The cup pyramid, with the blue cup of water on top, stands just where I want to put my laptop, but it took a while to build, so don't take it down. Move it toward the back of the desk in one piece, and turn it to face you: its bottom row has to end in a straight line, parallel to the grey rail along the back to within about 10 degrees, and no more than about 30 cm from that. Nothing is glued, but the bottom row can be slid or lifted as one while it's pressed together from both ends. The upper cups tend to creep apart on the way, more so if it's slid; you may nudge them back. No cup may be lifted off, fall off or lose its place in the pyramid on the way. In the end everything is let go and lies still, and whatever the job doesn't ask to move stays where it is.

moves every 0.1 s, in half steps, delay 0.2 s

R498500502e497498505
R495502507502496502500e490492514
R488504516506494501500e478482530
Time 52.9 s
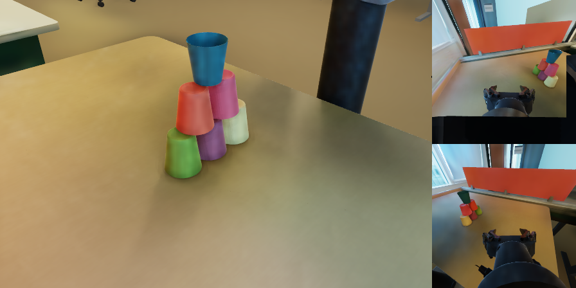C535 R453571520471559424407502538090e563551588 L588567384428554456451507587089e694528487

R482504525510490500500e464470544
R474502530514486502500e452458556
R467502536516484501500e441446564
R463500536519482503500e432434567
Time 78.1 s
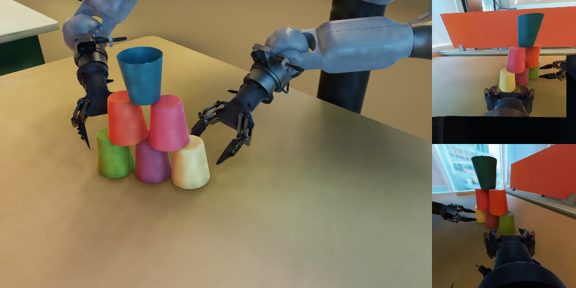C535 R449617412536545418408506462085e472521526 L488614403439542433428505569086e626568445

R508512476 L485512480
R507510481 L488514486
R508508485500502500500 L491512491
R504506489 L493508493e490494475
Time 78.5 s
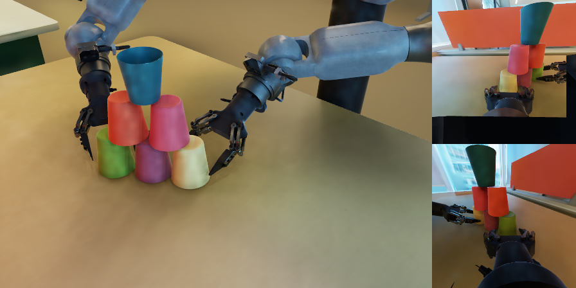C535 R451619407536545418407506463085e474524521 L485616399439542433428505569086e622567440

R507506493 L495506495e491492471
R505508493 L494504491
R505508491 L495508493
R505506491 L493508493
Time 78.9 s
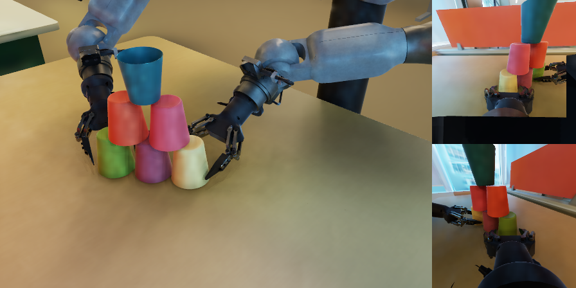C535 R451620405535545418407506463085e475525519 L484617397439542433428505569086e620566437

R505504491 L493508495e491494479
R501502496 L498504498e493494481
L499502496
hold
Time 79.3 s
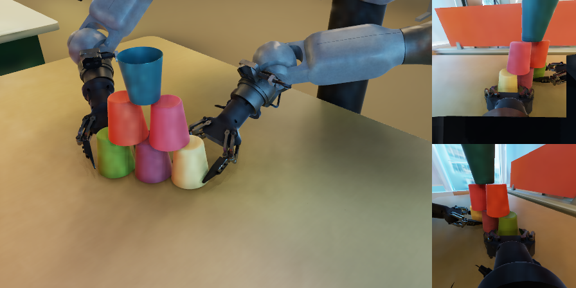C535 R452621403535544418407506463085e475526518 L483618396439543433428505569086e618565435

hold
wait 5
R498500500500500500472 L500500502500500500472
R498500500500500500472 L502500500500500500472
R500500500500500500480 L502500500500500500480
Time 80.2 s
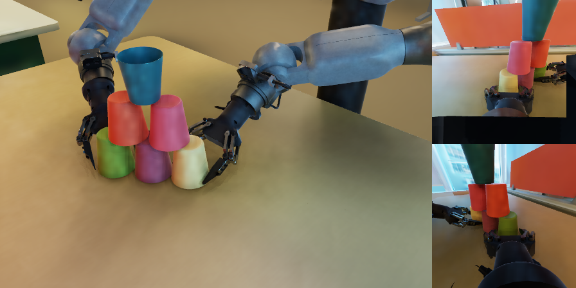C535 R452621404535545418407506464077e476526518 L483618396439543433428505569078e618565434

R502500500500500500486 L502500500500500500486e500496490
R509506503500500500486 L503504504500500500486e498496488
R513512506500500500486 L501508506500502498486
R507510509 L501508504
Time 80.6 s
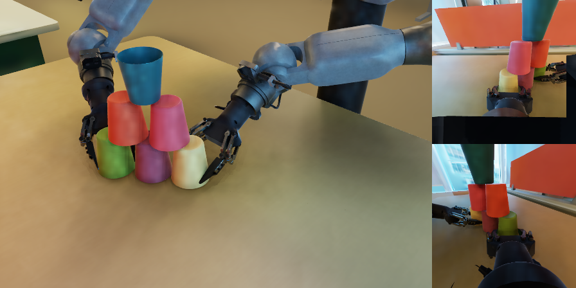C535 R453621403535544417407506464072e476526518 L483618396439542433428505569073e618565433

R513512508 L499506504
R519514507 L497506507
R522514509 L497504509
R526514508 L498504511e491492483
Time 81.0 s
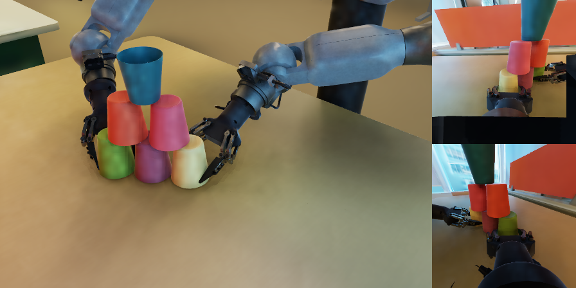C535 R452621403533543416406505465072e475525519 L483618396439542433428506569073e618564432

R529514506504494499490 L494502511e489492480
R531512505504494497490 L492498511
R535510503504494497490 L490494512
R535510503504494497490 L490496512
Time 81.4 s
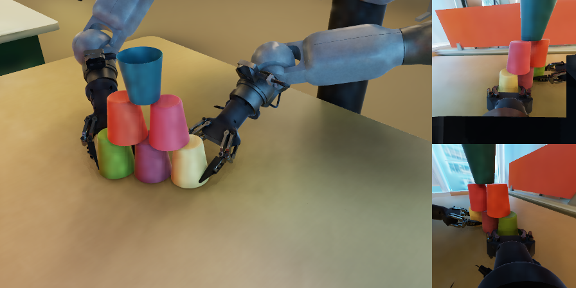C535 R452621403532544416406505466072e475525520 L483618397440543432427506568073e617564431

R533510503502492498490 L490496512
R533510503502492498490 L490496512e492496489
R533512501502494498490 L492496511e492496489
R532512499502494498490 L492496511
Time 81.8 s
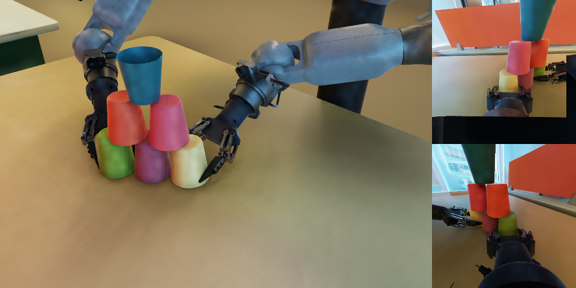C535 R452621403532544416406505466072e474524521 L483618397441543432427507568073e616563430

R535510501502494498490 L492496511
R535510501502494498490 L492496511
R535512501502492498490 L492496511
R533512501502492498490 L492496511
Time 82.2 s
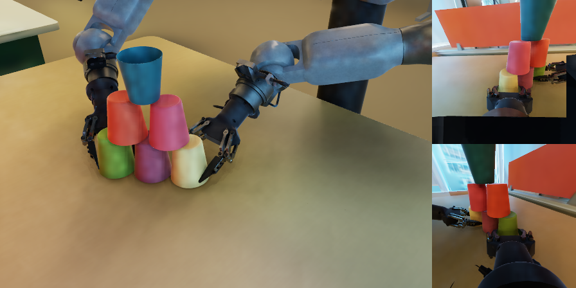C535 R452621403531544416406505467072e474524521 L482618397440543432427507568073e616563429

R533512501502492498490 L492496511
R535510501502494498490 L492496511
R533512501502494498490 L492496511
R533512503504492497490 L492496511
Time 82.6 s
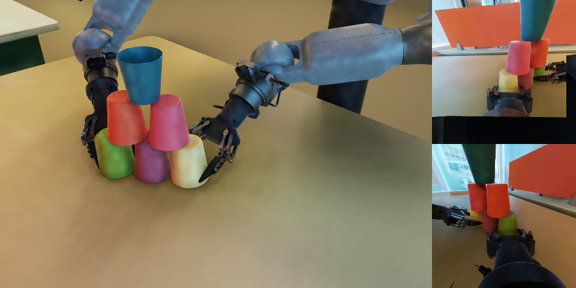C535 R452621403532544416406504467072e474524521 L483618397440543432427507568073e616563429

R535512503504492497490 L492496511
R535512501502492498490 L492496511
R533510501502494498490 L492496511
R533512501502494498490 L492496511
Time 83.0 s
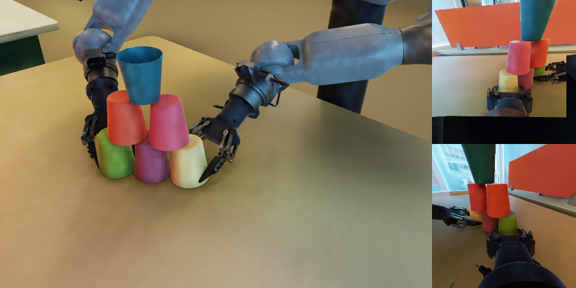C535 R452621403532544416406505467072e474524521 L482618397440543432427507568073e616563429

R535512501502492498490 L492496511
R535512501502492498490 L492496511
R533512501502494498490 L492496511
R533512501502494498490 L492496511
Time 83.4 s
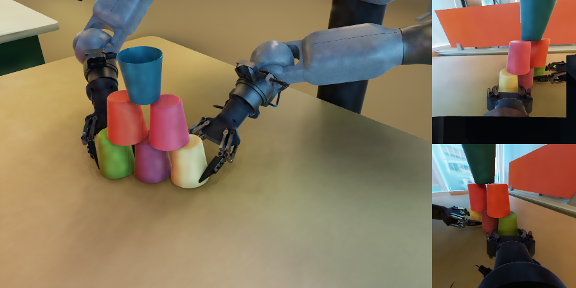C535 R452621403532544416406504467072e474524521 L482618397440543432427507568073e616563429

R533512501502494498490 L492496511
R533512503504492497490 L492496511
R533512503504492497490 L492496511
R530506497502494498490 L487492506
R525502494 L482486501
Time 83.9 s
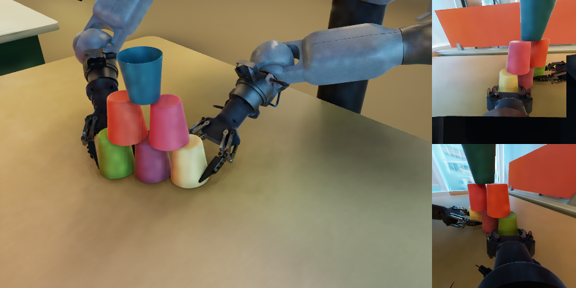C535 R452621403532544416406505467072e474524521 L482618397440543432427507568073e616563429

R521502491502498498490 L477486496502508502490
R518502487502500498490 L474488492501510504490
R518502485500502498490 L472488486501510504490
R514502484500504498490 L467488485501512504490e487484468
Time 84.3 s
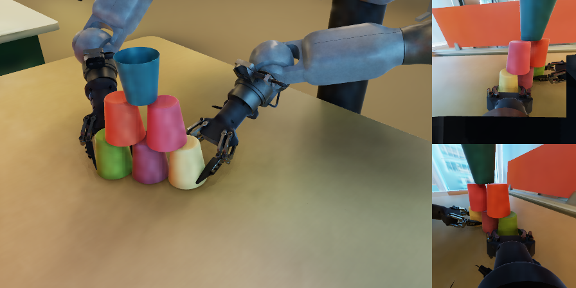C535 R451621402529545416405505469072e474524521 L481618395439544435430507571073e615562426

R513502482499504496490 L467488483501512504490e485482466
R515502481499504496490 L465486483498512502490
R515502479500504498490 L465486483500512502490
R517502477499504496490 L467488483501512504490
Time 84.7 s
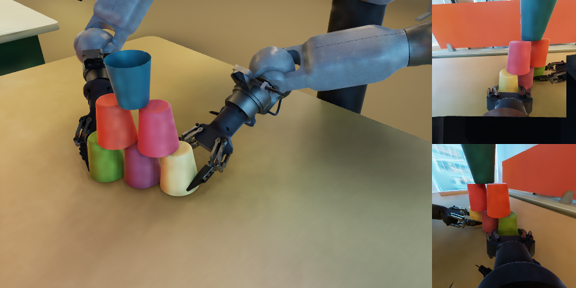C535 R447621400523545414403505476072e474524521 L476618390434544439435507575073e614559421

R517500477499504496490 L467488485501512504490
R516500475500504498490 L467488485501512504490
R518500475500504498490 L467488485500512502490
R518500475499504496490 L467488485500512502490
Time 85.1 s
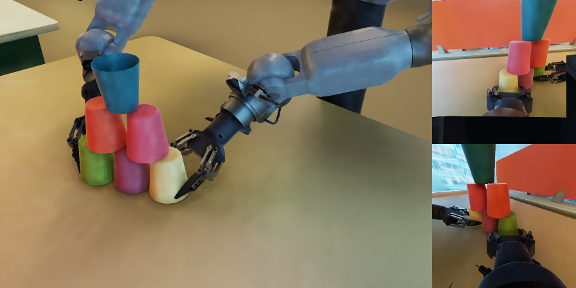C535 R443621397516545412401505484072e474524521 L472618386429544444441506580073e612557417

R518500473499504496490 L465488485501512504490
R518500473500504498490 L467488485501512504490
R520500473498504498490 L468488487500512502490
R520498473497502496490 L466488487500512502490
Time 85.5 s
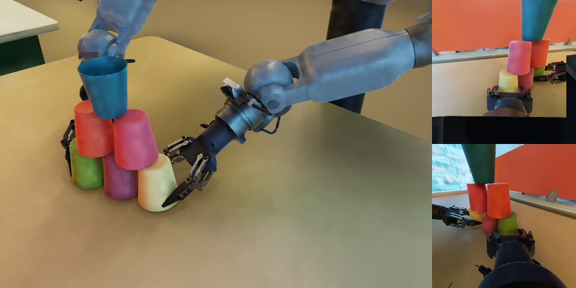C535 R440621395510545411400505491072e474524520 L467618381426544450447506584073e609554414

R520500471499504496490 L466488487501512504490
R517498469499504496490 L464488489501512504490
R518498471499504496490 L464488489500512502490
R516498471498504498490 L462488492501512504490
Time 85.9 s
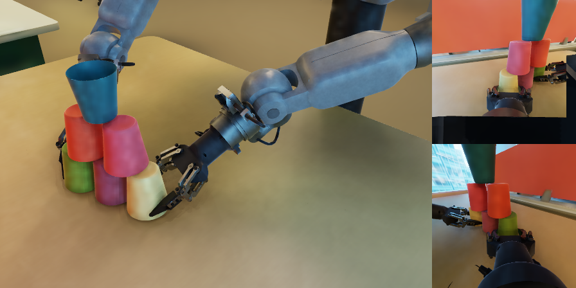C535 R437621392504545411400505498072e474524519 L463618376422544455453506588073e606551410

R517498469498504498490 L462488492501512504490
R517498469498504498490 L462488492500512502490
R517498469497504496490 L462486492500512502490
R517498469497504496490 L462488492501514504490
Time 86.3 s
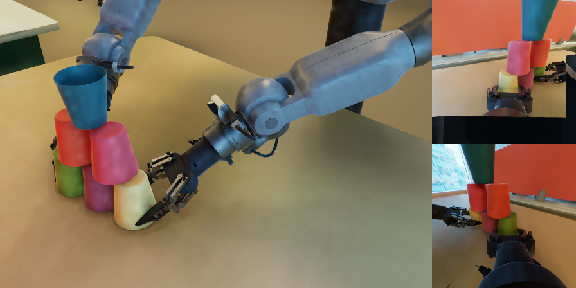C535 R433621389497545411400504506072e475525518 L458618371420544461459506591073e602548408

R517496467498504498490 L462488492501514504490
R519496467498504498490 L462486492501512504490
R519496467499504496490 L460486492501512504490
R517496465497504496490 L460488492500512502490
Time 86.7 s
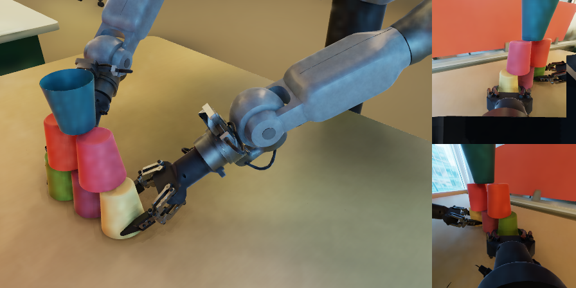C535 R430621387491545411401504513072e476525516 L453618367417544467466506594073e595544407

R516496463498504498490 L460486492498512502490
R518496463498504498490 L461486494499512504490
R523496466498502498490 L465488497501512504490
R526496470497500496490 L470488503500510502490
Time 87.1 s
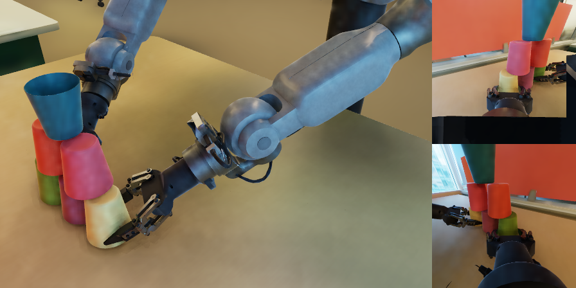C535 R426621384484545412402505520072e477526513 L449618362415544473473506596073e588540407

R523498478 L482492503500506502490
R518498485 L490494504
R515500490 L495496505
R511500492 L496498503
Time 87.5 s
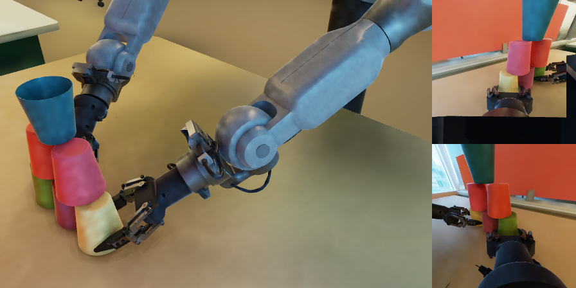C535 R426621383483545413403505522072e478527512 L447618360414544476476506597073e582537409

R507500495 L498498500
R504500497 L500500498
R502502500 L501502496
R498502500 L505504493
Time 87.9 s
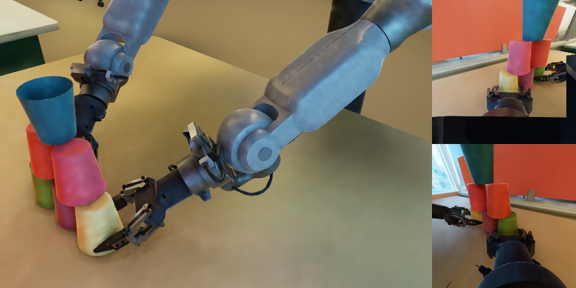C535 R426621383485545412402506520072e479527511 L447618360413543477477506597073e581537409

R498502502 L505504493
L505502493
L505502493
L505504493
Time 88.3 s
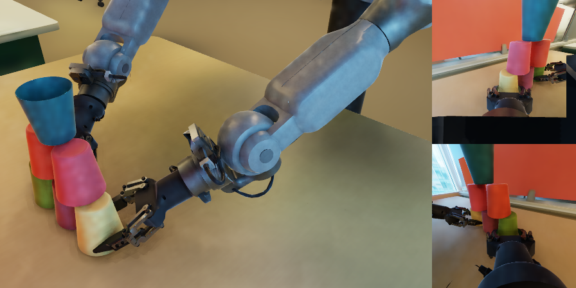C535 R425621382485545412402506520072e479528511 L447618360412543477478505597073e581537409

L505504493
L505502493
L503502495
L503502495
hold
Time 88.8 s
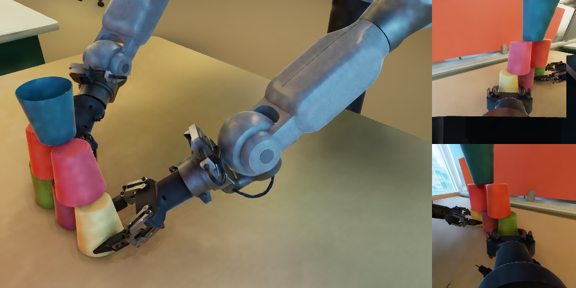C535 R425621382485544412402506520072e479528511 L447618360413543477477505597073e581537409

hold
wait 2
R500500500500500500514 L500500500500500500514
R502500498500500500508 L498500502500500500511
R500498498500500500505 L498498502500500500508
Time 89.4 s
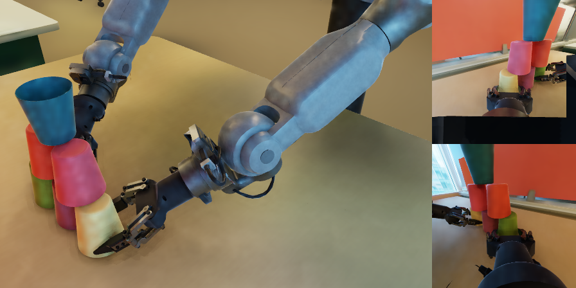C535 R426621383485544412402507520074e479528511 L447618360413543477477505597074e581537409

R497496496 L495496505
R501488508 L506488509
R503482520 L518480513
R505470542 L536468521
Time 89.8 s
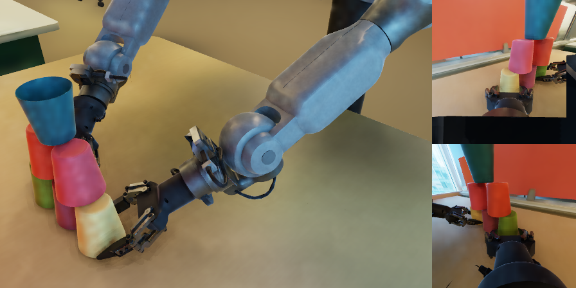C535 R427622383485545412402507520080e478527513 L449619359414544476476506597082e585538407

R503460558 L541458532
R500466549 L525460532501504506500
R500446524500486502500 L498440539501520506500
R507420503502470502500 L486418541503534504500
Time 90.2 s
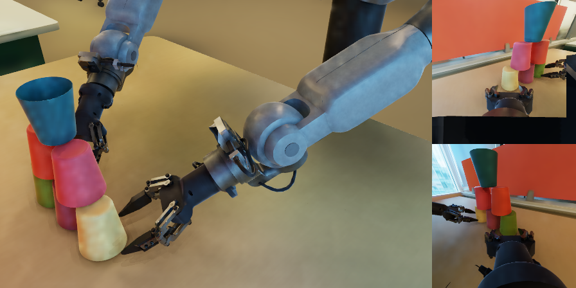C535 R428618393485545412402507520080e472521523 L459615360414544475476507597082e599539399

R496398499503466504500 L488402524499536504500
R492398499503468504500 L488402526499538504500
R511438480500482502500 L470442543498522502500
R526474457 L453476546498506502500
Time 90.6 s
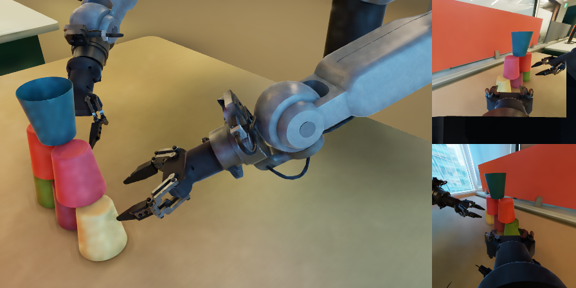C535 R433603394508548413400508495080e468513527 L459599368410544499502504600082e603534394

R538498462 L458496555
R531494467 L476496526e484512515
R509494482 L492496501e495508509
R506492485 L491492507
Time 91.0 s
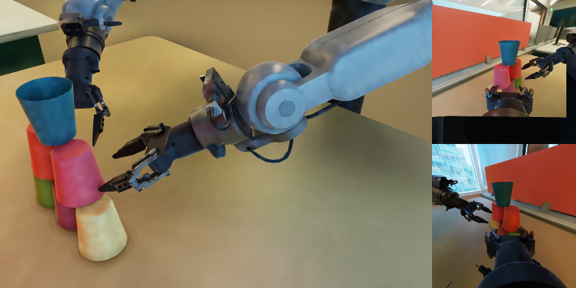C535 R437601389509548413400507494080e467511525 L452597373410544501504506600082e600532394

R506492485 L491494507
R508492485 L491492507
R506492487 L493492507
R502492489 L493490507
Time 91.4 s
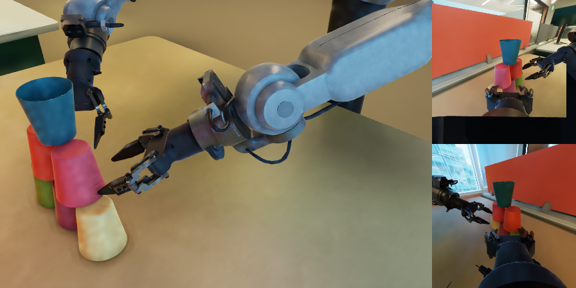C535 R438601388508548413400507494080e467511525 L452598373410544501504505600082e599533395

R482490513 L513488490
R461490536 L530488471
R443490548 L538490460
R455480550 L538482482
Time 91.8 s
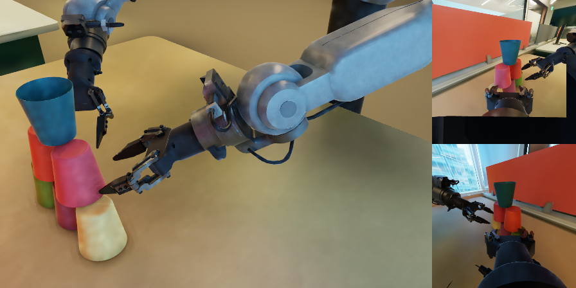C535 R437600390510548413401508492080e467510526 L455597370410544501504505600082e602533393

R481474544 L535474503
R491472536 L530474509
R492476528 L522476511
R493478521 L516480510
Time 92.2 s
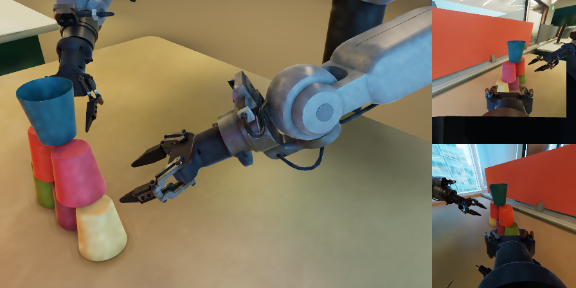C535 R432598399509548413400507493080e466508533 L463594367410544501504505600082e610532390

R493480517 L513484508
R494484513 L511486506
R493486509 L509486505
R495488507 L505488505
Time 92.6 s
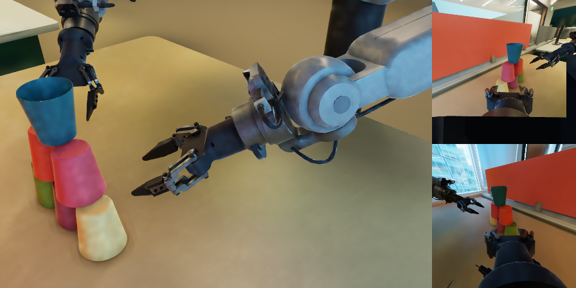C535 R431595403509548413400507494080e465506537 L467592367410544501504505600082e615531389

R495486507 L505488507
R497488509 L507490505
R495488507 L507490505e513508504
R495488505 L503490506e509508505
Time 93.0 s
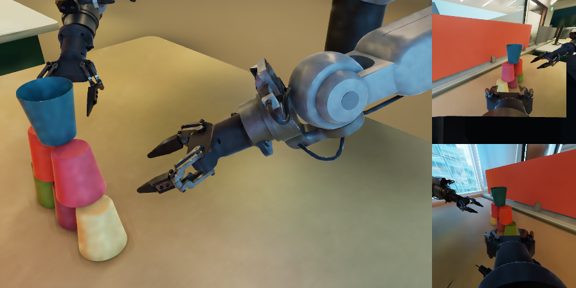C535 R431594405509548413400507494080e465504540 L469591367410544501504505600082e618531389

R496490501 L499492508
R498492498 L497494507
R497492496 L497496505
R495492497 L497496505
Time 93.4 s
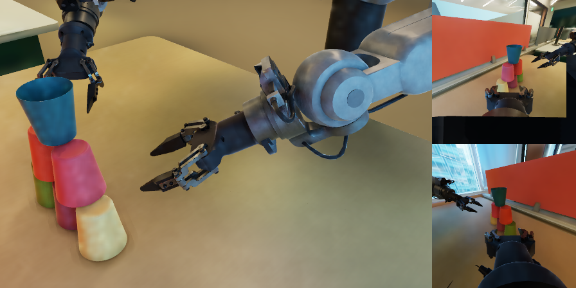C535 R431594406509548413400507494080e465504541 L470590367410543501504505600082e619531389

R495492497 L497496505
R498496498 L499496504
L499496504
hold
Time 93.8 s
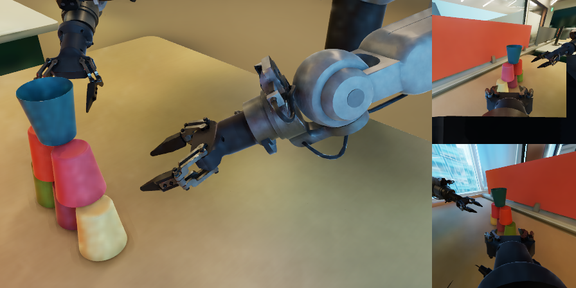C535 R431593406509548413400507494080e465504541 L470590367410543501504505600082e619532389

hold
hold
L499516496500498498500
L499534492
L494556487499498496500
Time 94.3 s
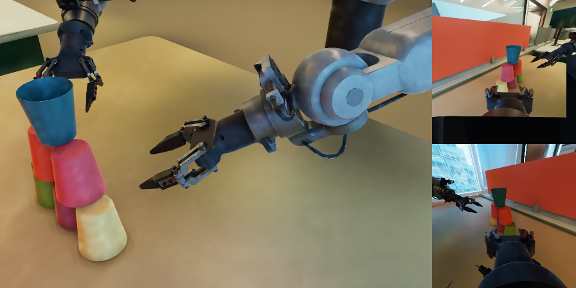C535 R431593406509548413400507494080e465504541 L469590367410543501504505600082e618532390

L491574481499496492500
L493554483499496494500
L485548480501498494500
L472554476499498494500
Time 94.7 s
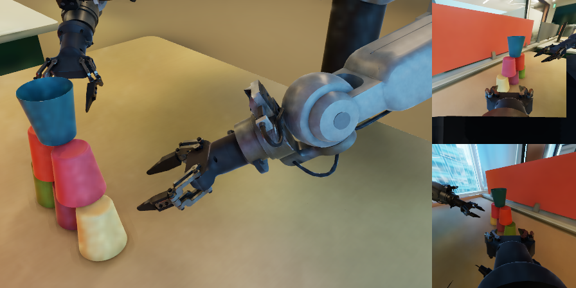C535 R431593406509548413400507494080e465504541 L467601366411546500503505600082e611534392

L475542482499496494500
L474542478499496494500
L459544472499496494500
L467536481499496494500
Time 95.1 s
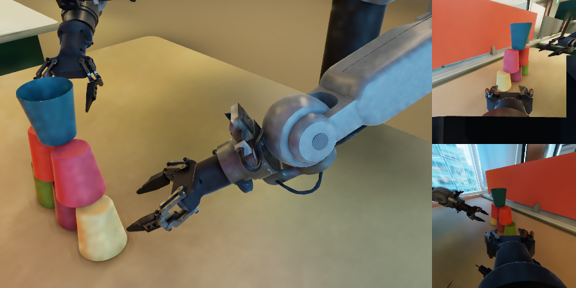C535 R431593406509548413400507494080e465504541 L461610363413548499502505600082e599535396

L481524483
L482522487
L482512501
L492506501
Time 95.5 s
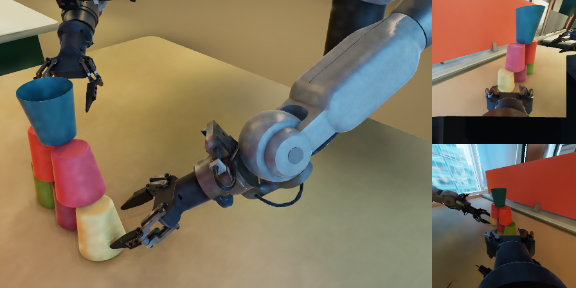C535 R431593406509548413400507494080e465504541 L454616362413550498501505600082e587533401

L500502498
L498502502
L497502507
L499504506
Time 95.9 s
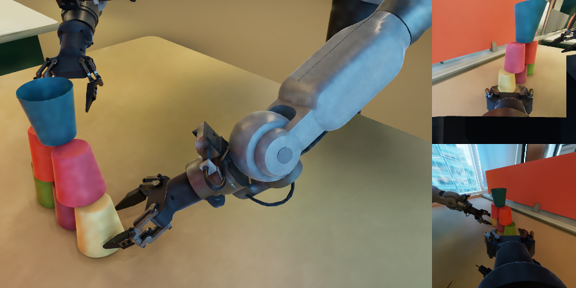C535 R431593406509548413400507494080e465504541 L453616363414550498500505600082e583533403

L499502506
hold
L514498488
L527494478
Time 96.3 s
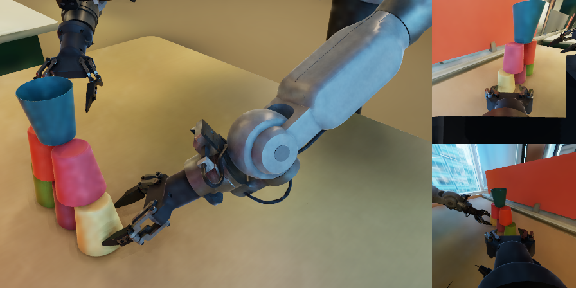C535 R431593406509548413400507494080e465504541 L452616364414550498500505600082e585533402

L551478478
L566462492
L563450504
L555448516
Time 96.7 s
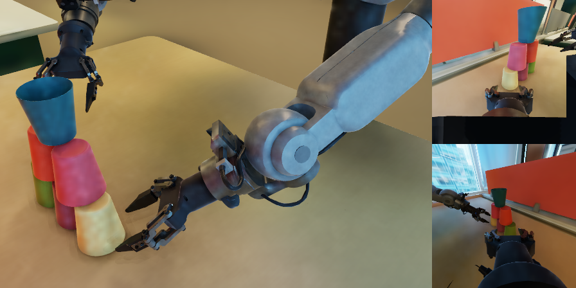C535 R431593406509548413400507494080e465504541 L463613358415552496499506600082e596533397

L529466516
L506488509
L495498509
hold
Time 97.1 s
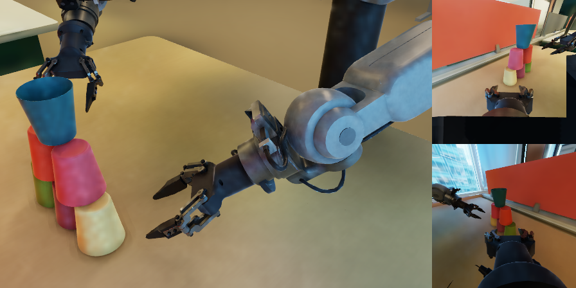C535 R431593406509548413400507494080e465504541 L470606360414551498501506600082e610533391

hold
hold
hold
hold
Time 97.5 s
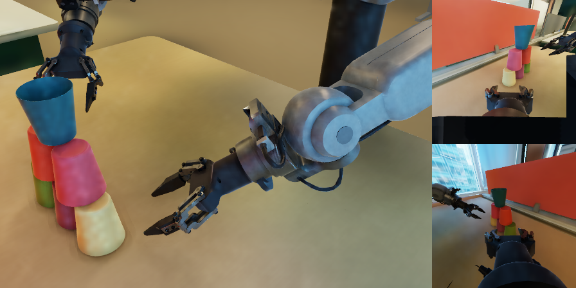C535 R431593406509548413400507494080e465504541 L470606360414551498501506600082e610533392

hold
hold
hold
hold
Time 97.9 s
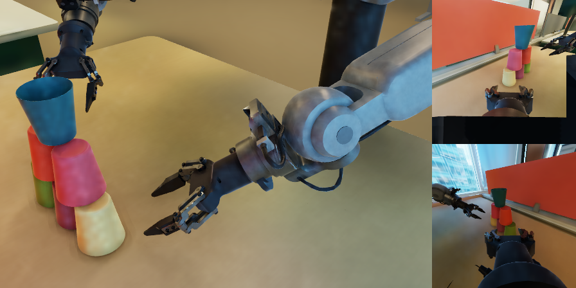C535 R431593406509548413400507494080e465504541 L470606360414551498500506600082e610533392

hold
hold
hold
hold
